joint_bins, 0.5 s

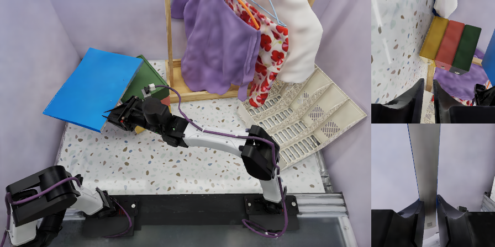R joints 64 115 92 18 2 88, 242 277 302, 45 89 -10, -3 -10 -99, 17. L joints 121 93 36 -85 55 52, 82 411 120, 94 4 -34, 34 12 93, 14. Camera -157 31 973, 48 -1 -88, -1 -100 1

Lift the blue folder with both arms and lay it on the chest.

119 116 110 135 150 132 0 128 128 128 128 128 128 41
